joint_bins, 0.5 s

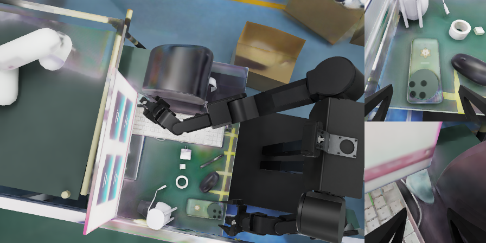R joints -40 -13 25 -44 1 -54 49, 609 -105 57, 58 -42 -70, -46 -87 15, 55. L joints -38 -3 23 128 17 -13 -45, 213 299 86, 76 4 -65, 6 -100 1, 92. Camera 424 126 1260, 2 -15 -99, -98 -19 1

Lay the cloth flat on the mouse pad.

130 127 124 129 117 131 104 144 128 128 128 128 128 128 128 234
